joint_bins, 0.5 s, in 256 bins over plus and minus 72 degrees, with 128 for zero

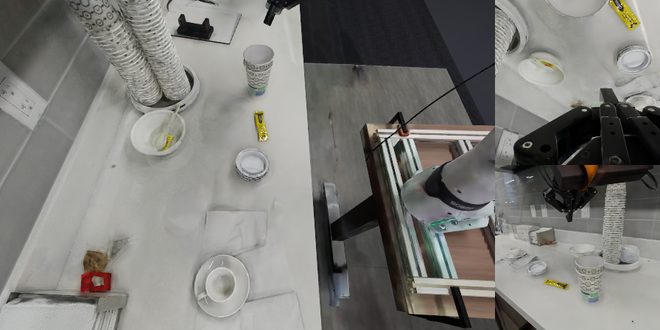R joints -24 2 -23 -112 42 103 -122, 480 -290 271, 39 50 -78, -85 51 -10, 0. Camera 496 238 584, 3 -45 -89, -100 -6 -1

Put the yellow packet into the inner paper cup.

119 143 129 139 137 117 127 0
